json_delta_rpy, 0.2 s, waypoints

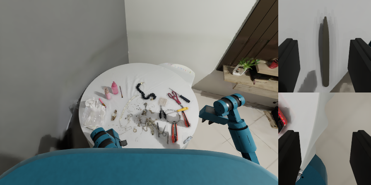R 418 -428 132, 16 -5 -98, -34 -94 -1, 32. L 263 105 73, 8 -19 -98, -93 -37 0, 33. Base. Head 0 50. Camera 60 1 833, 65 0 -76, 1 -100 1

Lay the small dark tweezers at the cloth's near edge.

{"right": {"position": {"x": 0.0, "y": 0.0, "z": 0.1}, "rotation": {"roll": 0.0, "pitch": 0.1, "yaw": 0.0}}, "left": {"position": {"x": -4.1, "y": 3.5, "z": -15.6}, "rotation": {"roll": 4.1, "pitch": 2.1, "yaw": -0.4}, "grip": 0.31}, "head": {"pan": 0.0, "tilt": -0.1}}
